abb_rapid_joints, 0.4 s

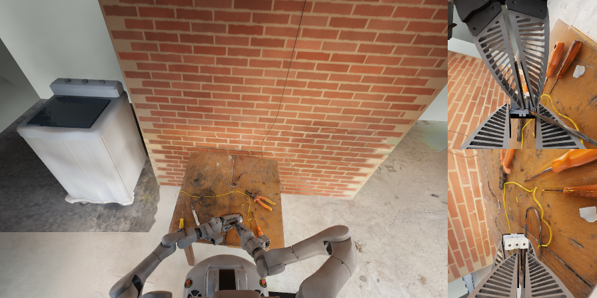R joints 13 -53 -132 -146 -137 58 57, 472 -58 106, 80 33 -50, -54 4 -84, 9. L joints 57 47 43 -96 36 -29 -7, 505 -58 99, 43 -87 -25, -34 10 -93, 39. Camera -93 46 1293, 70 -2 -71, -1 -100 2
T_ROB_R: MoveAbsJ [12.5,-52.7,-132.4,-146.5,-137.1,57.8,57.2], vmax, fine, tool0;
T_ROB_R: g_MoveTo 8.6;
T_ROB_L: MoveAbsJ [56.6,47.3,42.6,-95.7,36.1,-28.9,-6.7], vmax, fine, tool0;
T_ROB_L: g_MoveTo 39.5;

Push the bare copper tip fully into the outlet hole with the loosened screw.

T_ROB_R: MoveAbsJ [8.4,-58.8,-130.5,-152.3,-133.9,56.4,64.6], vmax, fine, tool0;
T_ROB_R: g_MoveTo 8.1;
T_ROB_L: g_MoveTo 29.2;
